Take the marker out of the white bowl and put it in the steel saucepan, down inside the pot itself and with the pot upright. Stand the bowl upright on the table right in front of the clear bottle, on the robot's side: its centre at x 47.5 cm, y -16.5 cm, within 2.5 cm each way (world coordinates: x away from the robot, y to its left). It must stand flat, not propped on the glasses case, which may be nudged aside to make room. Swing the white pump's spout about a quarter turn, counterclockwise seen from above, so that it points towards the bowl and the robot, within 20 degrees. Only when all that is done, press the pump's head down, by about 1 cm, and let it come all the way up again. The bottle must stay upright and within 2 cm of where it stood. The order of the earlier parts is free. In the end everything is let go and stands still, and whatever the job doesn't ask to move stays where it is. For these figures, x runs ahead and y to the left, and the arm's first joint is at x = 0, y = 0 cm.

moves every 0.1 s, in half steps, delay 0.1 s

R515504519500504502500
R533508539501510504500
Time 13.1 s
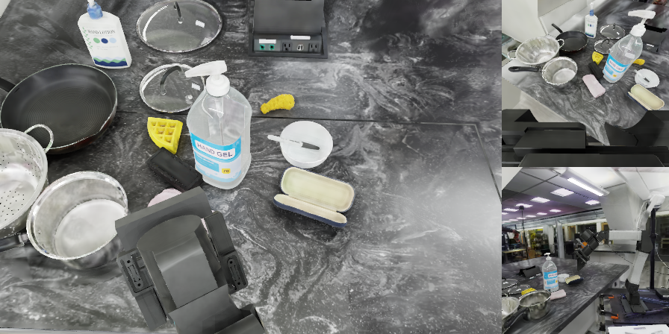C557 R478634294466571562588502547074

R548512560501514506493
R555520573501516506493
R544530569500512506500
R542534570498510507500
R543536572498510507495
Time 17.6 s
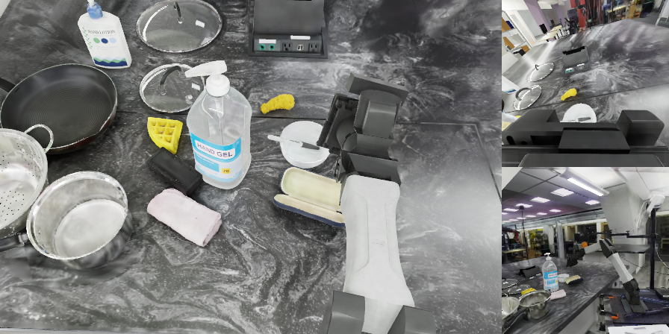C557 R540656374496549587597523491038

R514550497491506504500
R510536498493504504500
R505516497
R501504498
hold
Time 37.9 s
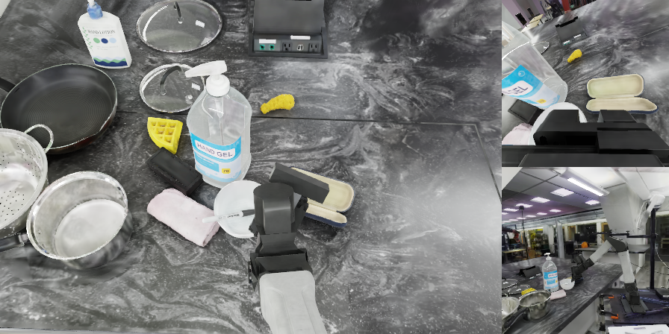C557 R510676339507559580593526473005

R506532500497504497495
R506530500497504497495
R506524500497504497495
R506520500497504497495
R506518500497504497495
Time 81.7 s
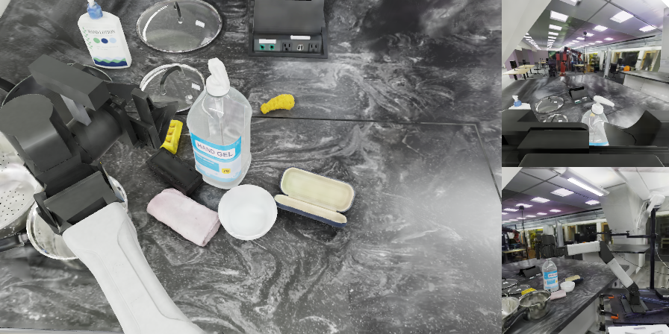C557 R465613358546505588589497454071

R505410478523504519500
R514426482518506516500
R521450484513506509500
R516472490506504507500
R509494496
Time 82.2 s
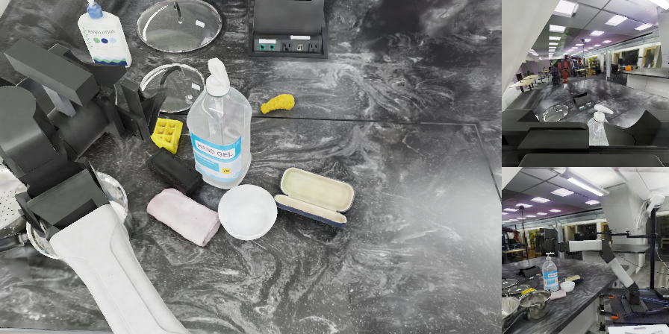C557 R463601355546499589588509454071

R502514501
R497522505495500497500
R495522505495500497500
R495522505
R495522505
R495522505495500495500
R495520505495500495500
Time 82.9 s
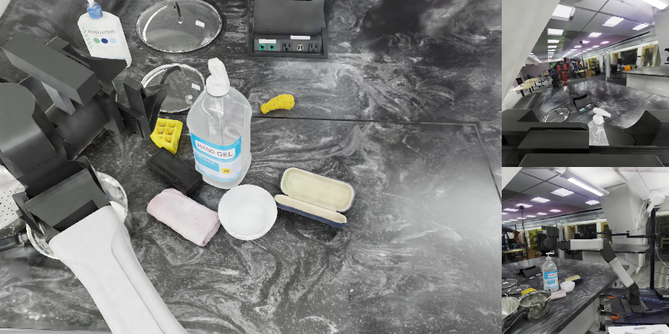C557 R464598355547498588588512454071

R495520505495500495500
R497520505495500495500
R497520505495500495500
R497520505495500495500
R497518505
R497514505
R497514505
R497510503
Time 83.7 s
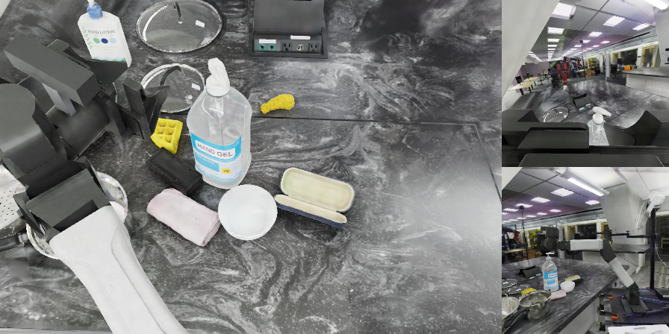C557 R464600355547499588588510453071

R499504502
hold
hold
R500496500
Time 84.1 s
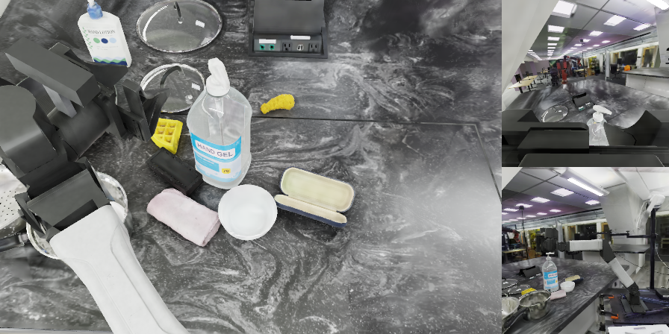C557 R464601355547500588588509453071

done
